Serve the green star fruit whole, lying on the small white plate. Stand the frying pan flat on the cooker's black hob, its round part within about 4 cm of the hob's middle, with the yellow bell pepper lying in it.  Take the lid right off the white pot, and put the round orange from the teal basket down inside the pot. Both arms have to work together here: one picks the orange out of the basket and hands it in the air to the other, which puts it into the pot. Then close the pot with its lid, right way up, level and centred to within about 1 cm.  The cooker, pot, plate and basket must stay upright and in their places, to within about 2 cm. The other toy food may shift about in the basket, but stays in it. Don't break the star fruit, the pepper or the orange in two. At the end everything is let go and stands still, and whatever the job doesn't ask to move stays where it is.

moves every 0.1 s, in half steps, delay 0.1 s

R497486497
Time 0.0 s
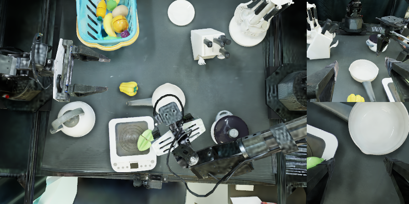C584 R515658248476586545589502545070 L476621277599510497498489401070

R496472496
R485460481490514504500
R471450467480526508500
R463452458466544510500
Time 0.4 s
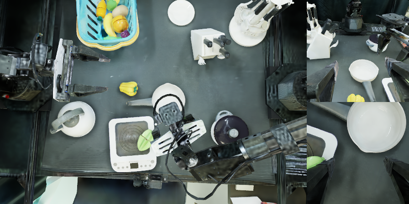C584 R515655247479587544592502540070 L476621277599510497498489401070

R462460456457558510500
R460466458452566510500
R459466459450568508500
R460470461450560506500
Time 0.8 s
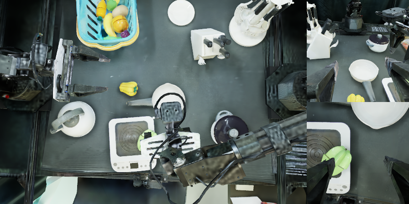C584 R510650239487595527599512504070 L476622277599510497498489401070

R462470462455552504500
R464472468462542503500
R467474468469534502500
R472476474477522502500
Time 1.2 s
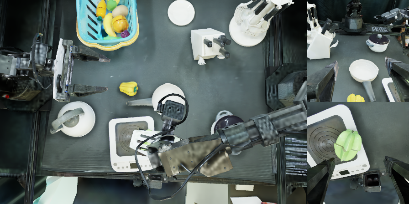C584 R505647232492600506595509471070 L476622277599510497498489401070

R477480481483514502500
R483482491490508504500
R487486498493506504500
R487484501496504504500
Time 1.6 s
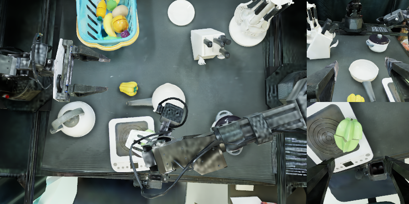C584 R503646229493600499593506463070 L476622277599510497498489401070

R490484501
R489484502
R489486502
R491488503
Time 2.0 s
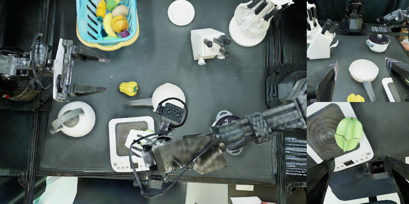C584 R503646229493600498592506462070 L476622277599510497498489401070

R494490500
R497492500
R499494499
R499496501
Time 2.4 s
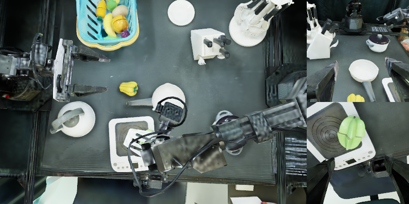C584 R502645229492600497592507462070 L476622277599510497498489401070

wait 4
R493512504500510500500
R486526511500522500500
R480556516497534500500
R477584519497540497500
R487596515499526496500
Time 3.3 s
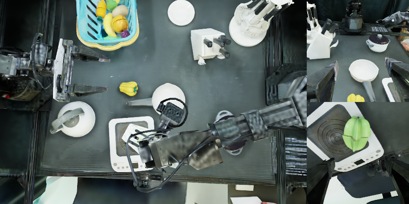C584 R498649231489599497583508445070 L476622277599510497498489401070

R497594508500510494500
R504574502502502493500
R507558502502500493500
R510540502
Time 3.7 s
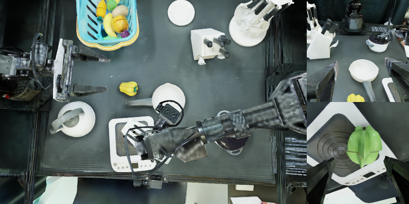C584 R496659232489599497580507441070 L476622277599510497498489401070

R510530502
R511526500
R510522502
R511522503
R513522502
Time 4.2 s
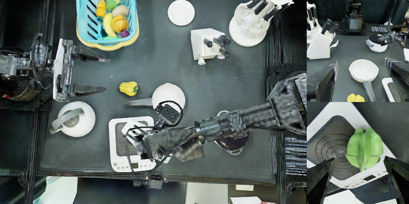C584 R496661232489599497580507441070 L476622277599510497498489401070

R510518502
R504512502
R501504499
hold
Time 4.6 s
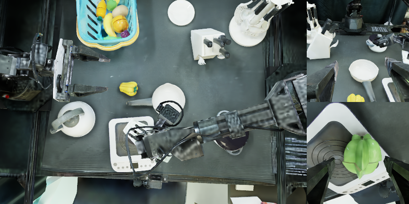C584 R497663232491600497580505441070 L476622277599510497498489401070

hold
hold
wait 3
R500498500500500500463
R500498500501500501463
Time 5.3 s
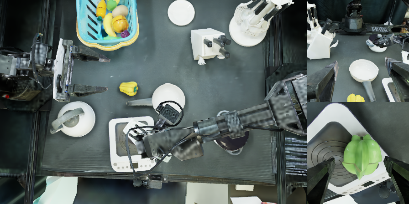C584 R497663232491600497580505441063 L476622277599510497498489401070

R500498500500500500477
R500498500500500500489
R500498500500500500490
R500498500500500500491
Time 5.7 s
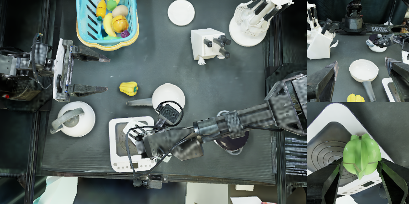C584 R497663232491600498580505441043 L476622277599510497498489401070

R500498500500500500491
R500484503
R501470507
R499448534
R492428562498502504490
R487416603498506507490
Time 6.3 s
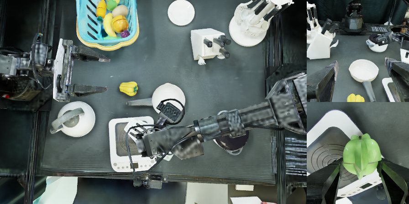C584 R499661235495600498581504442043 L476622277599510497498489401070

R489416628498508507490
R494426643498508507490
R501436647498508504490
R503440646498506504490
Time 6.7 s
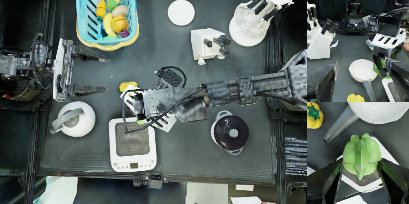C584 R497649257492600498579505439043 L476622277599510497498489401070

R504440644499506501490
R507442645498508504490 L506502497500500506500
R511444646500508506490 L511504498498502510500
R523456646501508507490 L524506491498504521500
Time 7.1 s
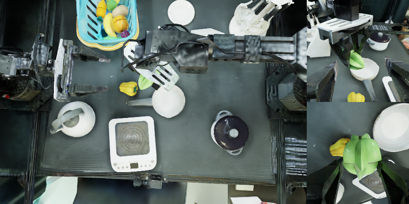C584 R499643283494600498577503436043 L476623277599512497498489401070

R534464647501508507490 L536508488498504530500
R545478641501508507490 L546512490496502542500
R558494640500508506490 L551516487494502552500
R565504636500508503490 L553516486497502558500
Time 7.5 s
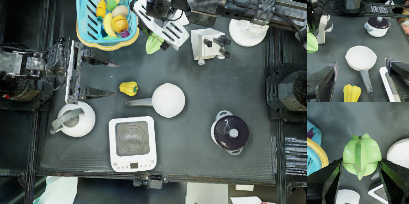C584 R506640308493600498574504433043 L481627275594534494498487401070

R568508634500508503490 L553514486498502559500
R570518629500508503490 L551514485498502559500
R568524628501508504490 L553512483498500559500
R559548612501508504490 L551510482501500559500
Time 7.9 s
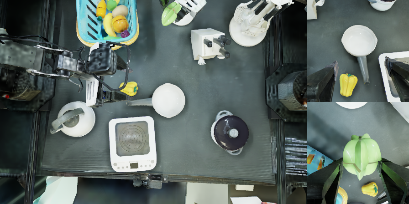C584 R518644332492600498572504430043 L490633272574567492502487401070

R549572596500506503490 L550508483503500558500
R531596562 L550506480504500557500
R519604537500504500490 L549506479504500557500
R508592517 L546504482506500550500
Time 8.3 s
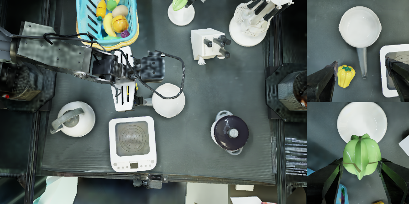C584 R526655348491600499569506428043 L498638270542590494507490401070

R501576507 L542500483506500544500
R499552501 L533494485505500534500
R500538500 L529490487505498526500
R500522500 L520484489502498514500
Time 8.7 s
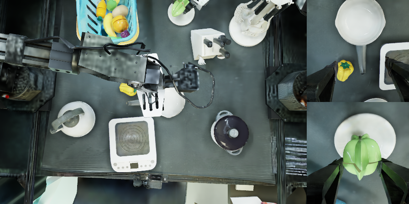C584 R526667349491600499568506427043 L504642268514599497509496400070

R501512499 L516480491501498507500
R501508499 L509478495
R501508499 L507474493
R500506500 L506474495500500494500
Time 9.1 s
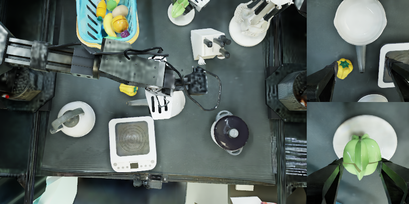C584 R526668349491600499568506427043 L506643267506600499510498400070

R501506499 L506474495499500493500
R500504500 L506474495499500493500
L506474495499500493500
L506476495500500494500
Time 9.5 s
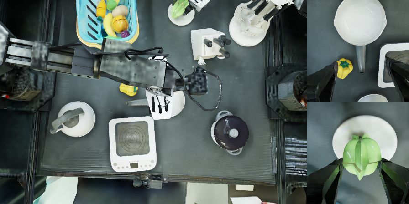C584 R526669349491600499569506427043 L506643267507600499509498400070

L503478497
L500484500
L500488500
L501492501
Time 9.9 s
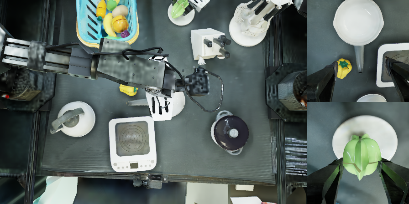C584 R526669349491600499569506427043 L507640266508600499509498400070

hold
hold
hold
hold
R500500500500500500515 L499500501500500500475
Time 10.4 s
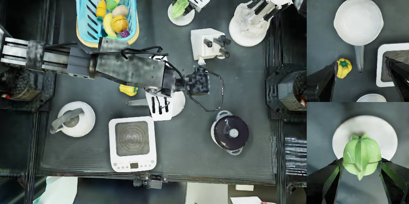C584 R526669349491600499569506427043 L507640266509600499509498400070

R500500500500500500515 L500500500500500500475
R500500500500500500511 L500502500500500500486
hold
hold
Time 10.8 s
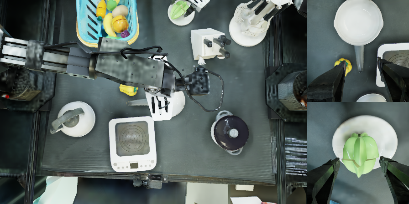C584 R526669349491600499569506427057 L507640266509600499509498400046

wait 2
R500482500 L493516498
R500464500 L484532498
R501426501500492500500 L469564493
R496386507503486503500 L458590490
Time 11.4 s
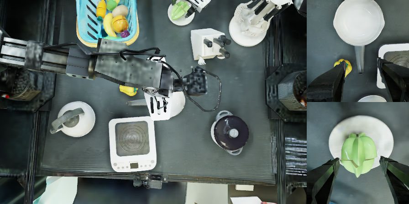C584 R527668348493600497569503428057 L506643266509600499510498401046

R494344508508466506500 L454610489500502500500
R496326507510448507500 L454618489
R505322487511434506500 L466606493
R511326468510430505500 L477592496
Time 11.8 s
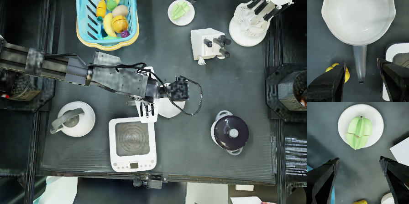C584 R528646348493600496585504448057 L499660265511599498509497400046

R522346433511422506500 L484574498
R528364405510418507500 L487560498503502506500
R535396374510412507500 L489542500501502507500
R544426357508408503500 L487532498501502507500
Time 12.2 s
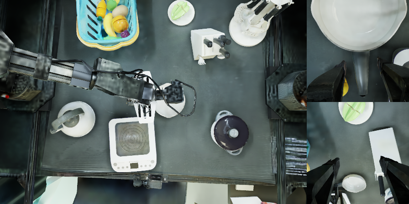C584 R533622337493600498600507494057 L498668264512599498509497400046

R550446352508404503500 L489524500500500506500
R553454349508402503500 L487524501501502507500
R554468347508402503500 L487522501501502507500
R554480347508402503500 L487522501501500507500
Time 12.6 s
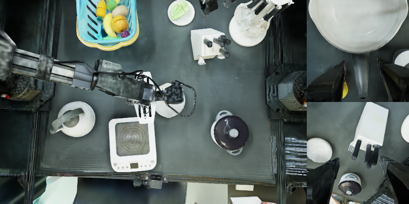C584 R542613312492600498584508553057 L498669264512599498509497400046

R553506349507402504500 L489516500
R553524352507404504500 L494510500
R550546357507408504500 L496506498
R548558359507408504500
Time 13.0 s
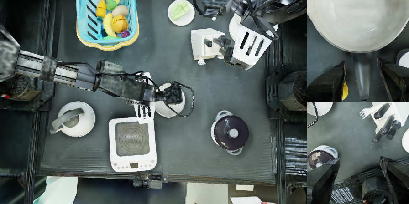C584 R552614285492600497538506592057 L497672264509600499509498400046

R548570364507412504500
R548574364506416503500
R545572370506426503500
R545570375504434502500
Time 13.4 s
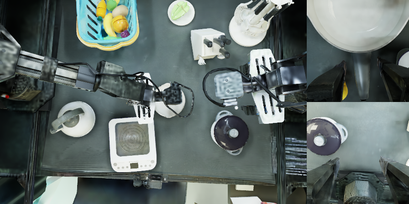C584 R561625262491600497486502599057 L497672264509600499509498400046

R537558396503448503500
R531550413501458501500
R522536438501472501500
R514528457501482499500
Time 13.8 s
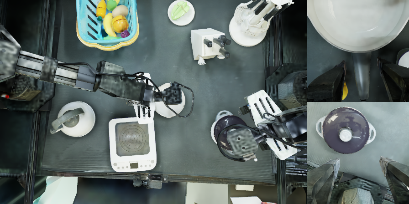C584 R567634244490599495456500590057 L497672264509600499509498400046

R508520476503492497500
R505514487
R502512493
R502510493
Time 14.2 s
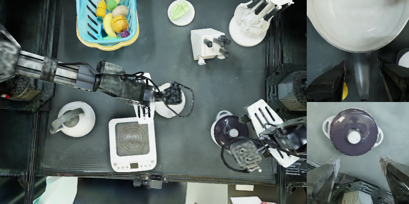C584 R568636241489599495451499587057 L497672264509600499509498400046

R502508493
R502508493
R500506494
R500504497
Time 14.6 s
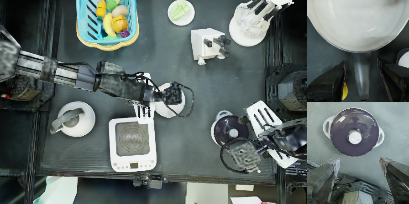C584 R568637241490599496451499587057 L497672264509600499509498400046

hold
hold
hold
hold
L501500501500500500463
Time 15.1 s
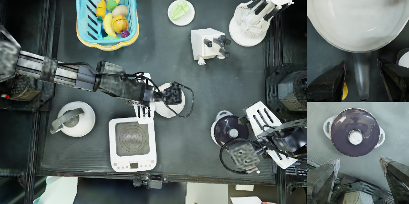C584 R568637240491599496451499587057 L497672264509600499509498400046

L501500501500500500463
L501500501500500500477
L501498501500500497490
L500498500500502497490
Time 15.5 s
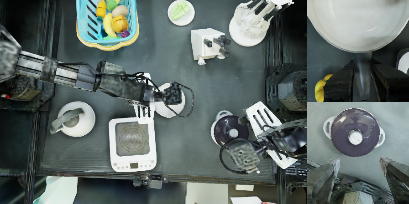C584 R568637240491599496451499587057 L497672264509600499509498400021

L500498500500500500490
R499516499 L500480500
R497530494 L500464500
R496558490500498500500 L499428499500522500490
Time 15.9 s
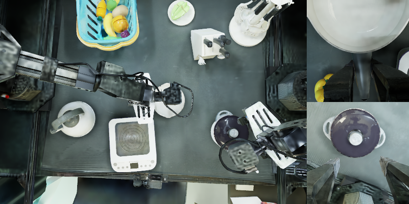C584 R568639240491599496451499587057 L496672264508600499509498400021

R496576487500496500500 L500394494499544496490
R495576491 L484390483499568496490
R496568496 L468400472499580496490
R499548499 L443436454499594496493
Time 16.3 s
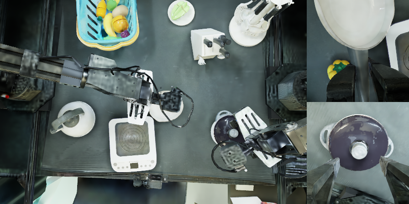C584 R567651238491599496450499587057 L493659263506600497478498402014

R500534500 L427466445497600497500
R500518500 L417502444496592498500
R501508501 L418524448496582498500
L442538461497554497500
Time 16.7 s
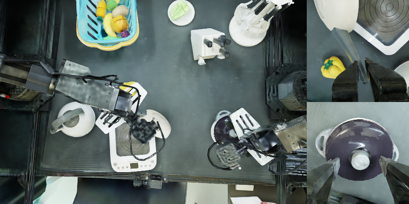C584 R567656238491599495450499586057 L481654255504600493427498432009

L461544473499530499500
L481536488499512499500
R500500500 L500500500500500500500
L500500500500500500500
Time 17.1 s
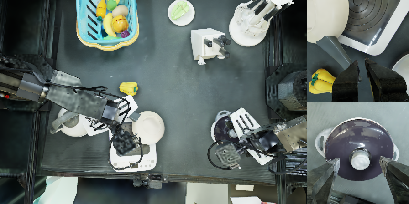C584 R567656238491599495450499586057 L475660251503600491416498447009

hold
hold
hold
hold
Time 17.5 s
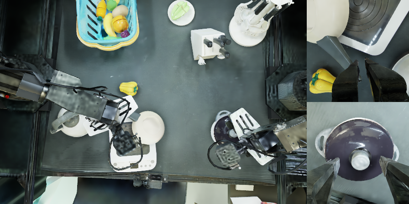C584 R567656238491599495450499586057 L475660251503600491415498447009

hold
R500500500500500500460 L500484500499500501540
R500500500500500500460 L501466501500498503540
R500500500500500500469 L520450506495478515538
R500500500500500500487 L541442511492460524519
